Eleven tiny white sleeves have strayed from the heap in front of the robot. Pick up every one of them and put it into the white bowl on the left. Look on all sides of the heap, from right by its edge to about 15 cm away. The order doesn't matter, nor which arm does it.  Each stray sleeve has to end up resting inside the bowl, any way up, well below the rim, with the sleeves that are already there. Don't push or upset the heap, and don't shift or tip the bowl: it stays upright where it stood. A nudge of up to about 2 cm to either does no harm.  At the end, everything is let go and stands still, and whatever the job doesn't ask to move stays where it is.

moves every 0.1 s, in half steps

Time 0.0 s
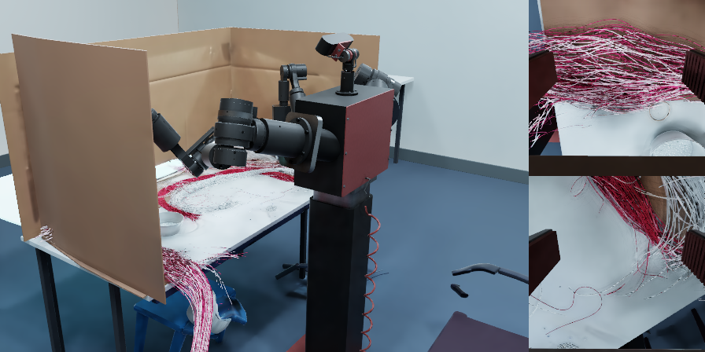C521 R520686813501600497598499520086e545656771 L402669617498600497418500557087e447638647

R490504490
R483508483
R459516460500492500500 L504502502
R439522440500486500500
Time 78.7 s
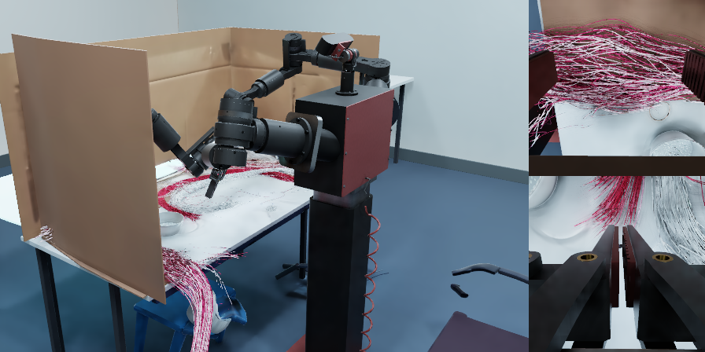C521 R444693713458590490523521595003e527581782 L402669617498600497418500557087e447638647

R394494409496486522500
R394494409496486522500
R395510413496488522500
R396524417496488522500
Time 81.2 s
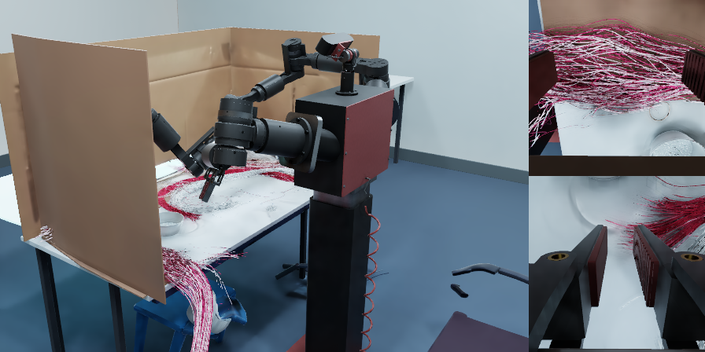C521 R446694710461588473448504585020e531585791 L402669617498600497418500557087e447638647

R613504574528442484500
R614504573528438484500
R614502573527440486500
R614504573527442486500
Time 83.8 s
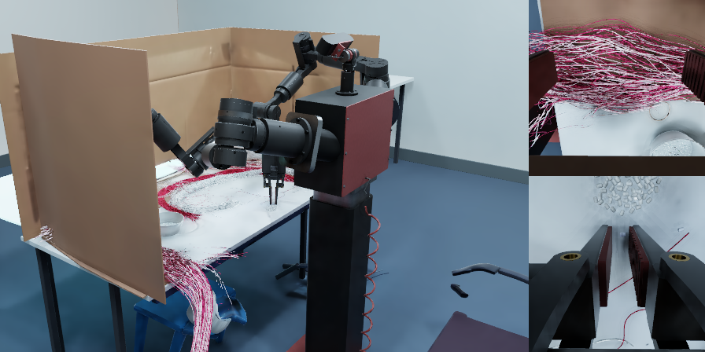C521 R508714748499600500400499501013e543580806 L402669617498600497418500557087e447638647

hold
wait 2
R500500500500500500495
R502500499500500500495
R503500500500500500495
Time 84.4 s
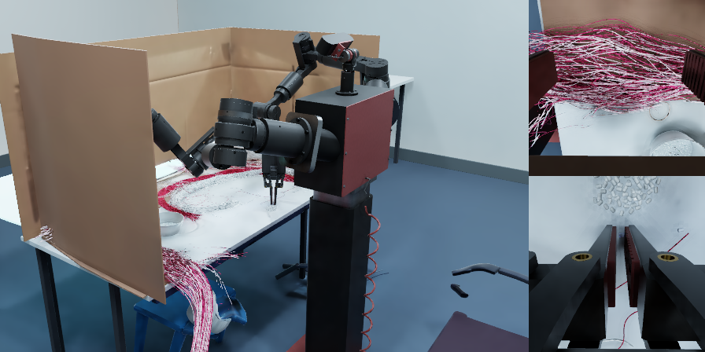C521 R508714748499600500400499501006e543580806 L402669617498600497418500557087e447638647

R501500502500500500495
R500500500500500500495
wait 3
R500494500500500500509
R500488500
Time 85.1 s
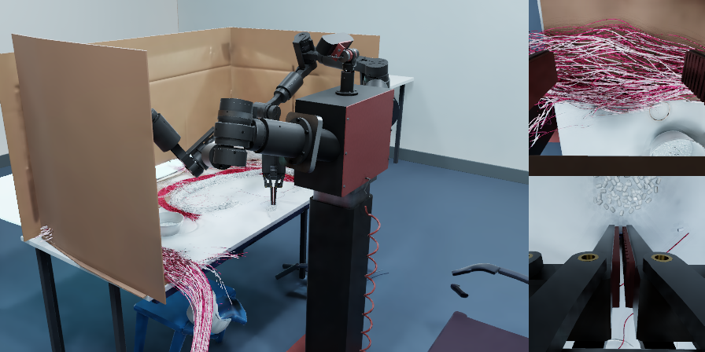C521 R508714748499600500400499501002e543580806 L402669617498600497418500557087e447638647

R500478500
R497468500
R497480500
R500494500
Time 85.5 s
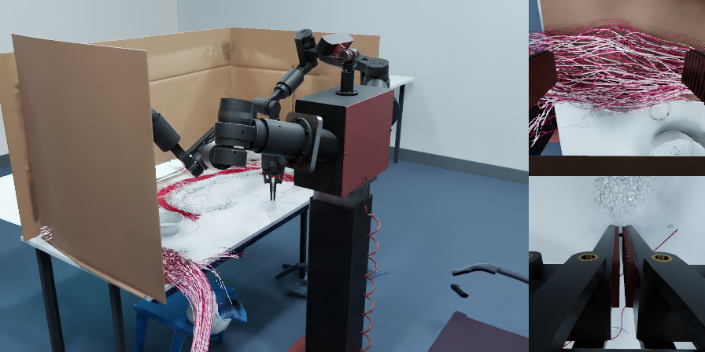C521 R508710747499600500400499502002e544578806 L402669617498600497418500557087e447638647

hold
hold
hold
R491492494497504502500
R483484490493510507500
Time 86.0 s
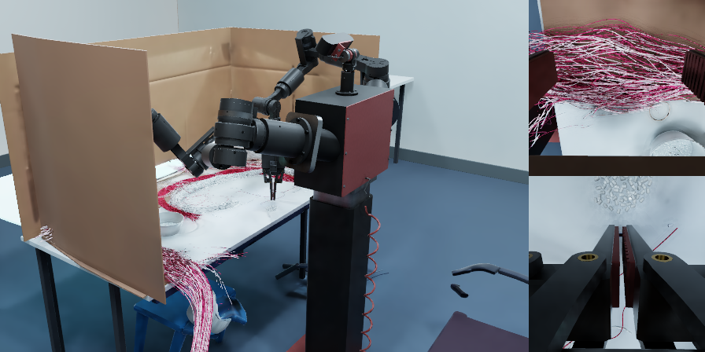C521 R507709747498600499400498504002e545577807 L402669617498600497418500557087e447638647

R461468477491516511500
R444456464489518513500
R418454448491518514500
R401454438489518515500
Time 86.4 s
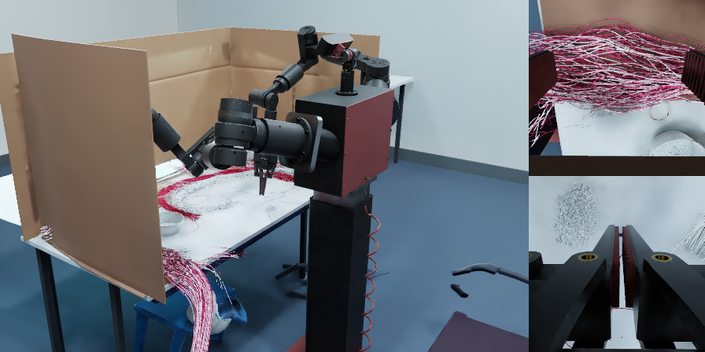C521 R494700739488599493402489518002e544575806 L402669617498600497418500557087e447638647

R394464429488518514500
R391474428488518514500
R389484425489518515500
R389492425489520515500
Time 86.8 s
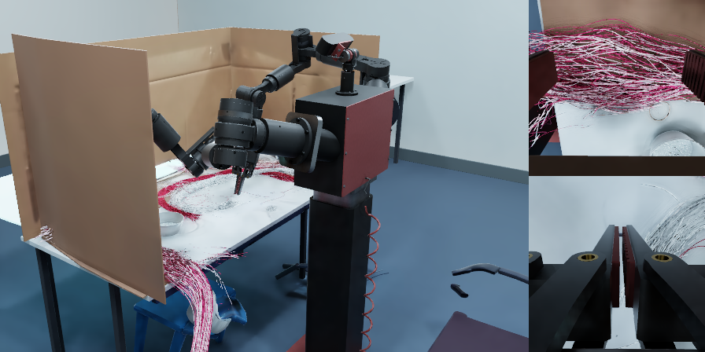C521 R473695726477596487407482532002e537577798 L402669617498600497418500557087e447638647

R391494424489518513500
R392496425489518513500
R391496424488518514500
R391496424488518514500
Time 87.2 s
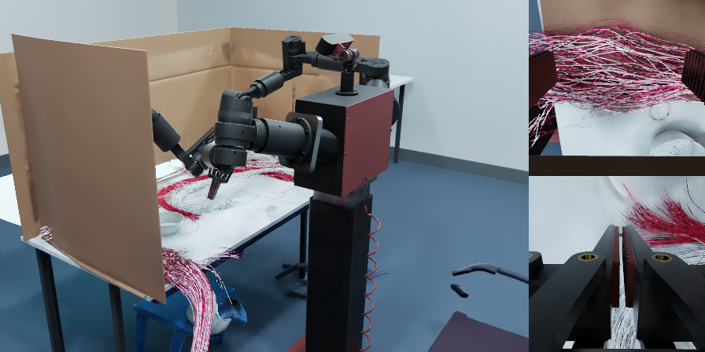C521 R446693709464592483416476549002e527583783 L402669617498600497418500557087e447638647

R392496425488520514500
R392496422491518514500
R397510422491518514500
R400524419488520514500
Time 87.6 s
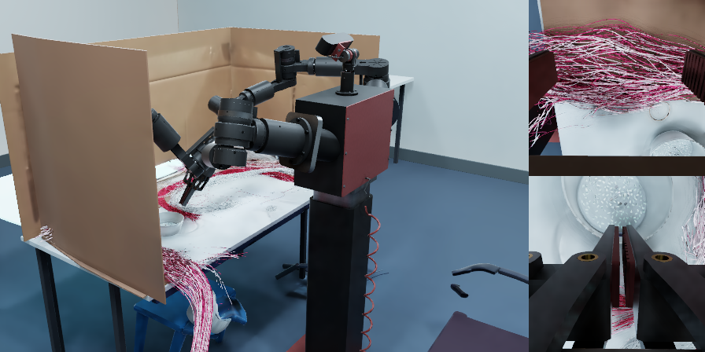C521 R423694693451585482428472563002e521591766 L402669617498600497418500557087e447638647

R430546434491512509500
R459562446496506505500
R480552465497506502500
R494536477
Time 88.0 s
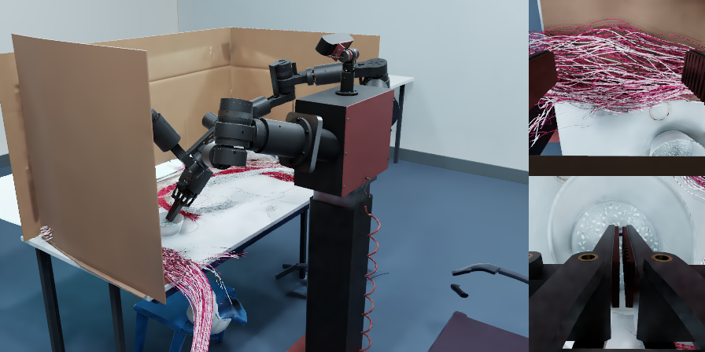C521 R415704684447583482432472568002e519601752 L402669617498600497418500557087e447638647

R497516490
R502504496
hold
hold
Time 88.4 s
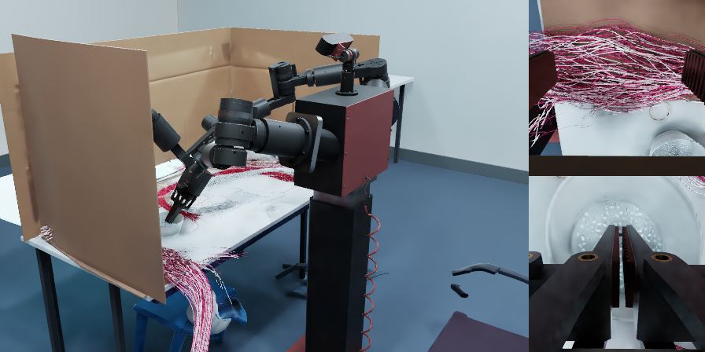C521 R414705684447583482433472568002e519602751 L402669617498600497418500557087e447638647

R500500500498502501520
R500500500498502501519
R505488504501500502514
R510478507
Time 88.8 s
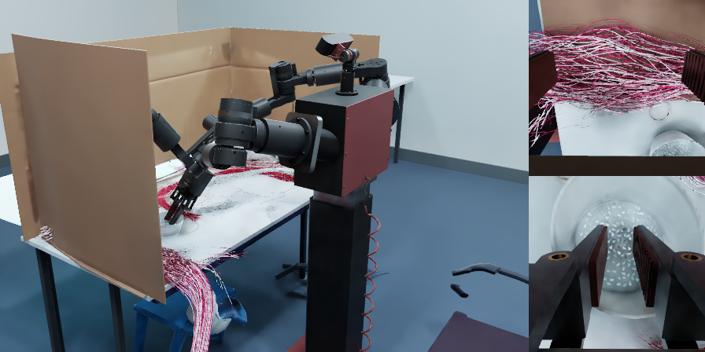C521 R415704683446582482433472569020e519600753 L402669617498600497418500557087e447638647

R528456522499504498500
R546440536498510497500
R573452560495532489500
R595470577491552484500
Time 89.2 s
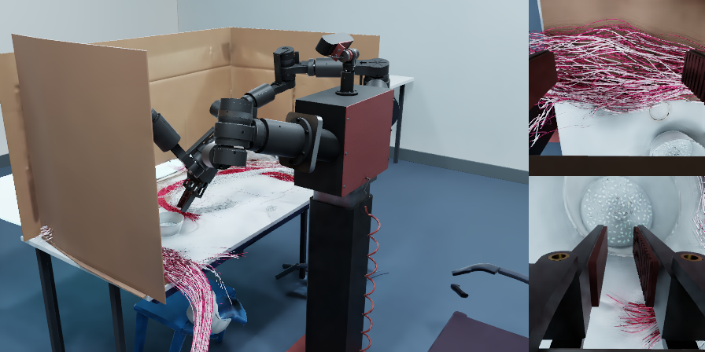C521 R428695692449585488447480582020e520589763 L402669617498600497418500557087e447638647

R606488581489562481500
R609498582488568479500
R609504582487574475500
R607504580486578473500
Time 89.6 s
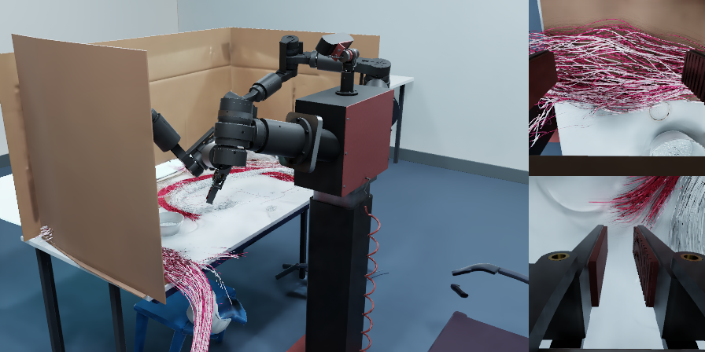C521 R451695709463593503497496600020e523580772 L402669617498600497418500557087e447638647

R609506582483578473500
R607504583483580473500
R607508583484578475500
R607514583485574476500
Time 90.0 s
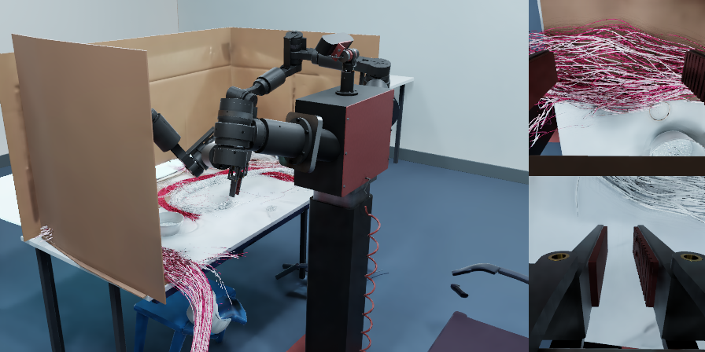C521 R470695724482598506548503588020e527578782 L402669617498600497418500557087e447638647

R607526583486568478500
R604534583488562479500
R586546568491540487500
R569554554495522494500
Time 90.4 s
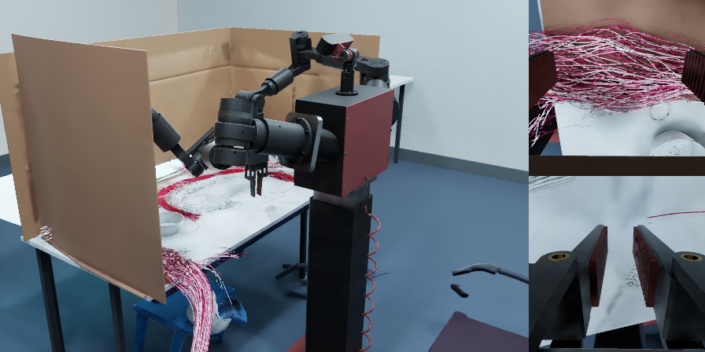C521 R493704741498600501581501558020e537580799 L402669617498600497418500557087e447638647

R545544534499510496500
R525532517
R510518507
R505506504
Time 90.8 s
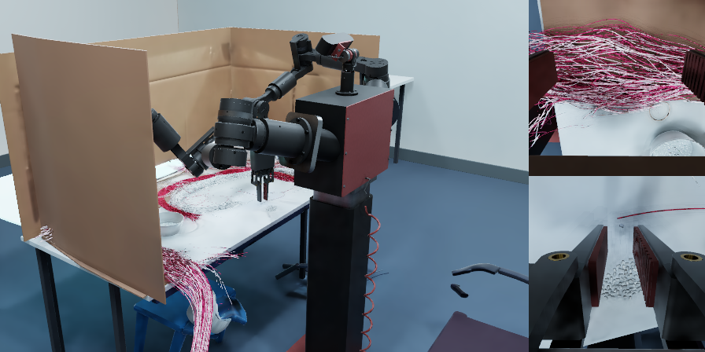C521 R497709744500600501582500557020e539582802 L402669617498600497418500557087e447638647

hold
hold
R501508502500502500493
R502514503500502500493
R502518503500500500494
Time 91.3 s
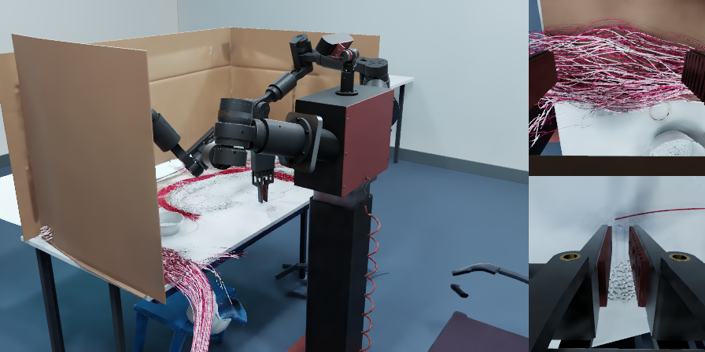C521 R498711745500600500582500557013e539583802 L402669617498600497418500557087e447638647

R501518502
R500516500
R500512500
R502508499
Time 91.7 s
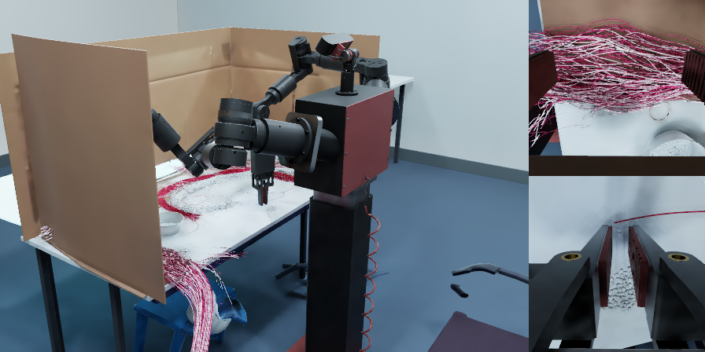C521 R498714745500600500582500557012e539584802 L402669617498600497418500557087e447638647

R503506500
hold
hold
hold
hold
R500502500
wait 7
R500500500500500500495
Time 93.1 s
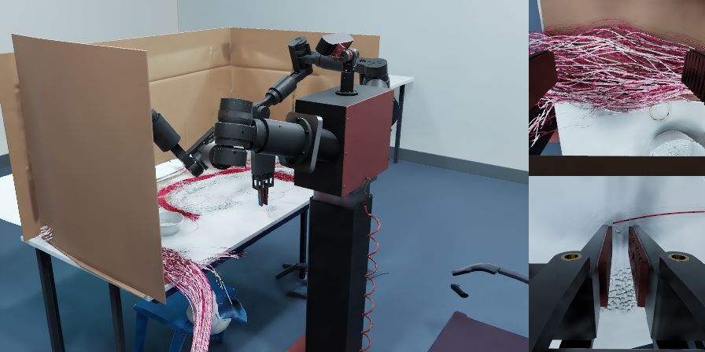C521 R498714745500600501582500557012e539585802 L402669617498600497418500557087e447638647

R500500500500500500495
R500500500500500500495
R499500498498502501495
R499500498498502501495
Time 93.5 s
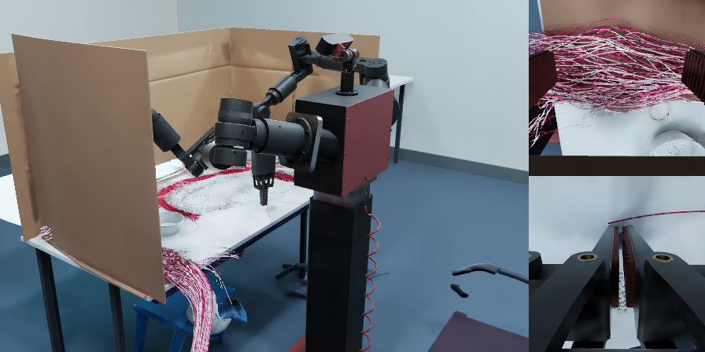C521 R498714745500600501583499556003e539585802 L402669617498600497418500557087e447638647

hold
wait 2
R499494498500500500509
R499488498
R499478498
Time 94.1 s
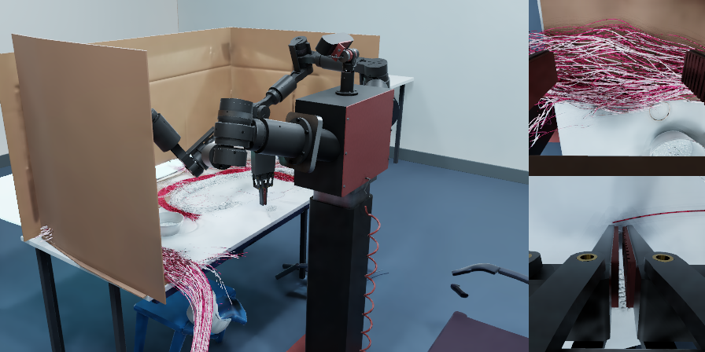C521 R498713745500600500583500556003e539584802 L402669617498600497418500557087e447638647

R499470498
R497480500
R498494501
R500498500
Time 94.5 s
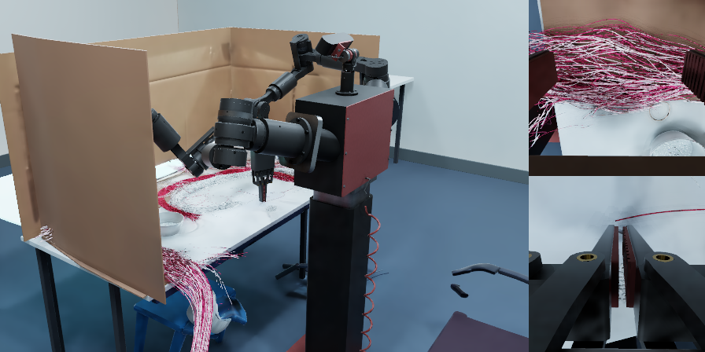C521 R497710745500600500583500556003e540582803 L402669617498600497418500557087e447638647

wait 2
R494492495501492504500
R485484489501486509500
R461468474502480516500
R442456461501474519500
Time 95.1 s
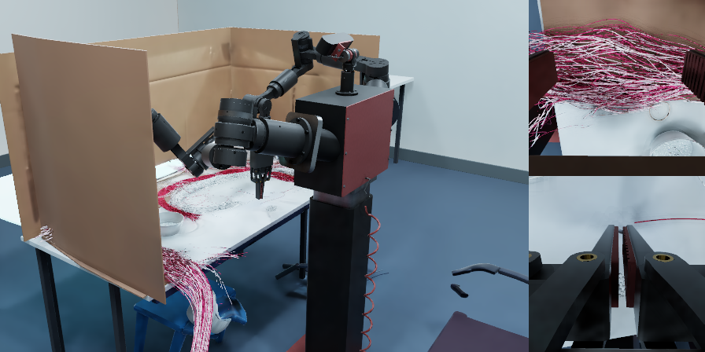C521 R492705742492600501576505565003e539579801 L402669617498600497418500557087e447638647

R419452443502472520500
R404452431502474520500
R393462424501472519500
R389474422501472519500
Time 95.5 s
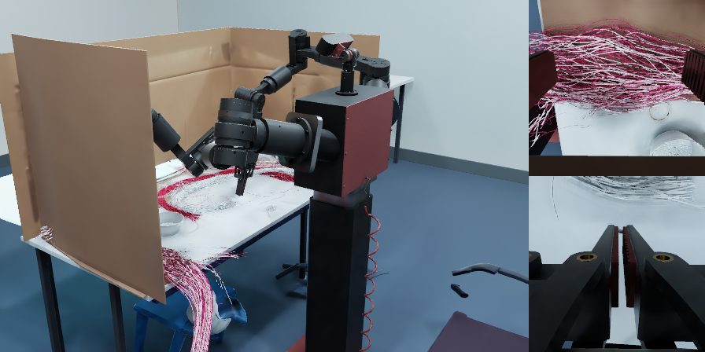C521 R472697728478598499558514580003e532578791 L402669617498600497418500557087e447638647

R391486421501474519500
R391492421502474520500
R391494421501474519500
R393494420501474519500
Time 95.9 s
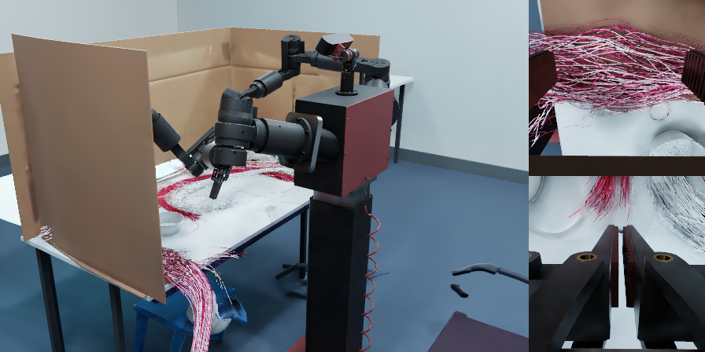C521 R448694711464593495538520591003e525582778 L402669617498600497418500557087e447638647

R391494421500476520500
R391494421501474519500
R395506423501476519500
R396516425500476520500
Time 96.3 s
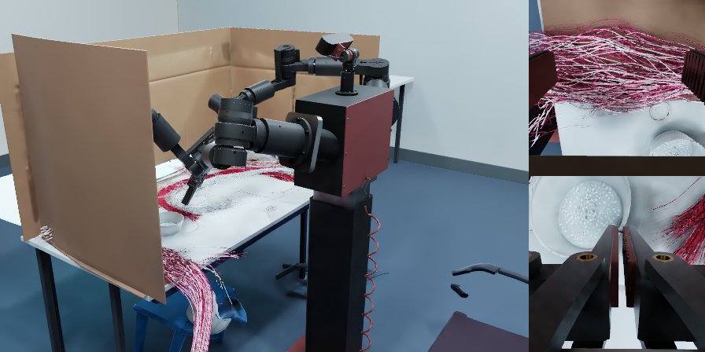C521 R425693695452587487515522596003e521591764 L402669617498600497418500557087e447638647

R421542446499482513500
R447564467499490506500
R473556483499494506500
R490538493498496504500
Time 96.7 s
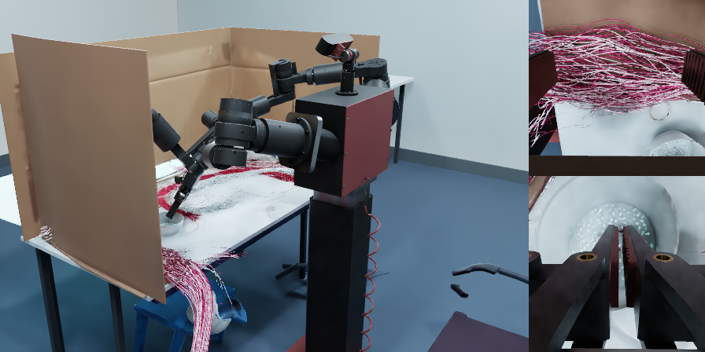C521 R414703689448584483505523597003e519601755 L402669617498600497418500557087e447638647

R498518497
R500506500
hold
hold
hold
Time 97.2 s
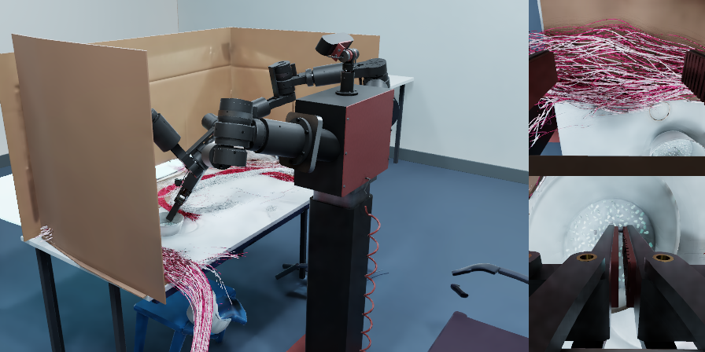C521 R414705690448584483504523597003e520603755 L402669617498600497418500557087e447638647

R499500498500500500519
R500500500500500500519
R503492500500500500514
R504484502
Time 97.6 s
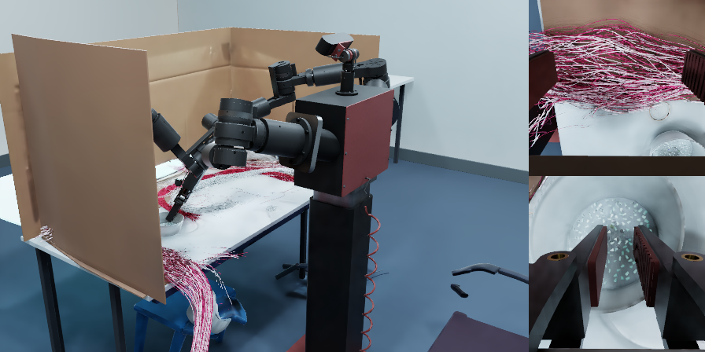C521 R414705689448584482504523597020e520603755 L402669617498600497418500557087e447638647

R511466505
R517450507
R531436512
R540428518
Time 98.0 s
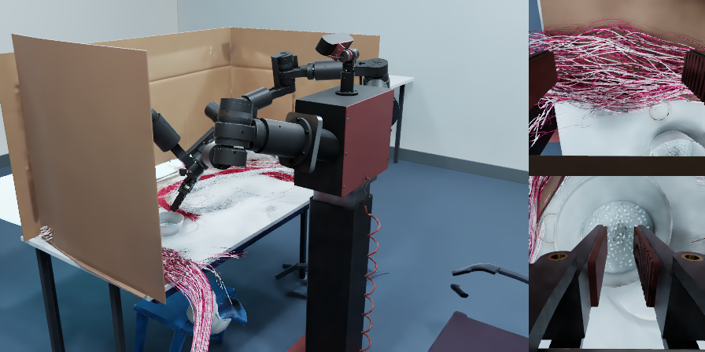C521 R420693690448584482505524597020e520594762 L402669617498600497418500557087e447638647

R540440521
R538452519
R528470514
R516482508
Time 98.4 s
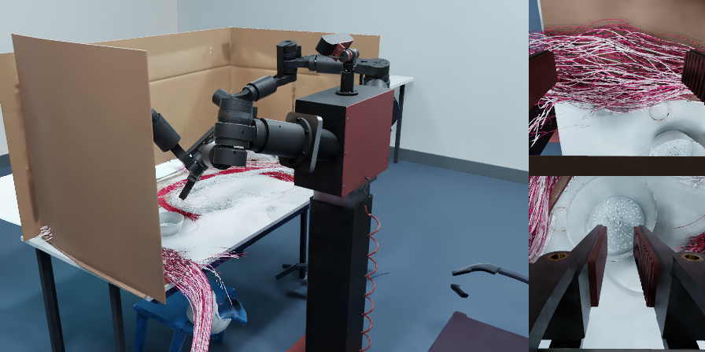C521 R427685693448583482504523597020e522586770 L402669617498600497418500557087e447638647

R506494505
hold
hold
hold
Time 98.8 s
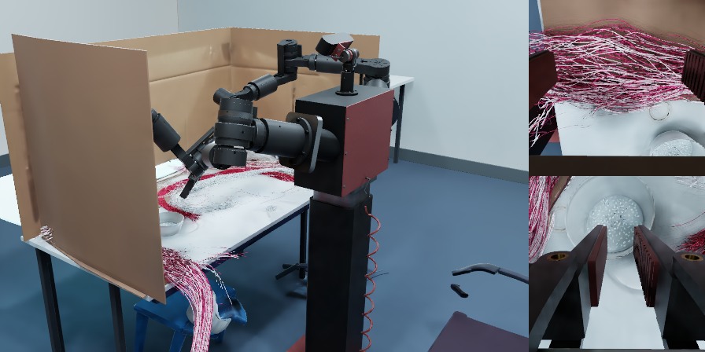C521 R427684693448583482504523597020e522585770 L402669617498600497418500557087e447638647

hold
hold
hold
hold
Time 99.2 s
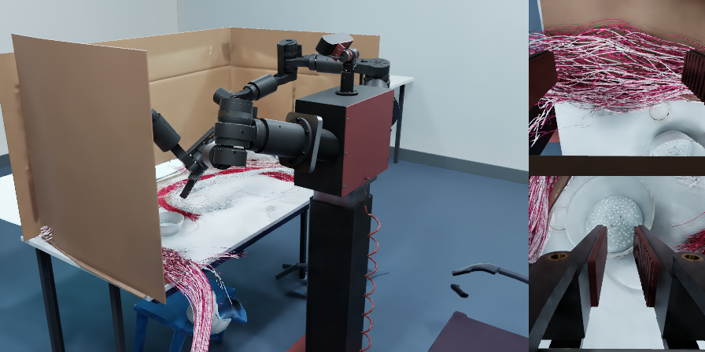C521 R427684693448583482504523597020e522585770 L402669617498600497418500557087e447638647

hold
hold
hold
hold
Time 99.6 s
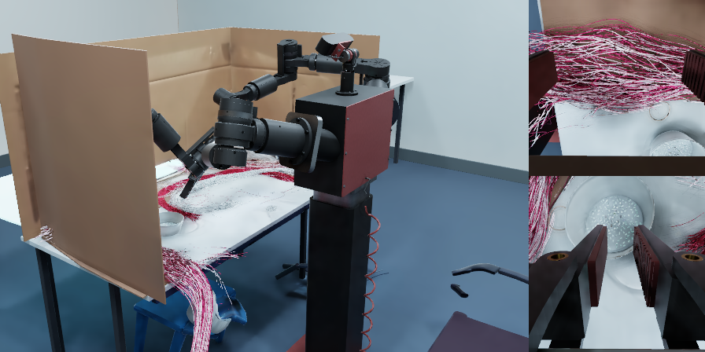C521 R427684693448583482504523597020e522585770 L402669617498600497418500557087e447638647

hold
hold
hold
hold
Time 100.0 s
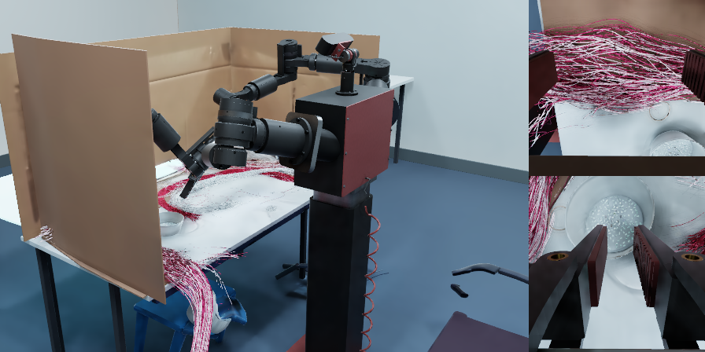C521 R427684693448583482504523597020e522585770 L402669617498600497418500557087e447638647

done
